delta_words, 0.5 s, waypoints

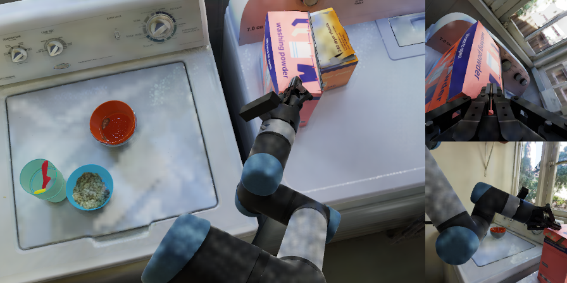R 189 1030 529, 34 34 88, 65 -76 4, 1. Camera 1274, 0 94 35, 100 0 0

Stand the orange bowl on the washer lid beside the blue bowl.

R left 56 up 30 near 12 tipnear 3 cw 2 tipleft 3 close 1
